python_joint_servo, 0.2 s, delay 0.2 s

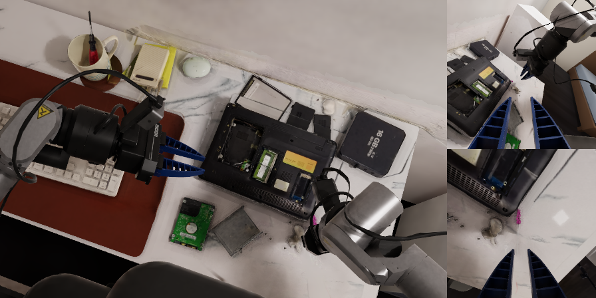R joints -41 -55 62 -106 125 -75 118, 281 -210 54, 0 1 -100, 53 -85 0, 19. L joints -7 40 -9 -101 -73 -69 -44, 312 75 234, 10 -94 -31, -78 -27 56, 28. Camera 144 -34 1177, 22 7 -97, 32 -95 0
right.servo_j([-0.716, -0.955, 1.080, -1.858, 2.189, -1.315, 2.056])
right.gripper.move(0.019)
left.servo_j([-0.121, 0.700, -0.150, -1.770, -1.275, -1.206, -0.765])
left.gripper.move(0.028)

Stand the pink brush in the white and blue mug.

right.servo_j([-0.688, -0.870, 1.113, -1.730, 2.248, -1.250, 2.077])
right.gripper.move(0.020)
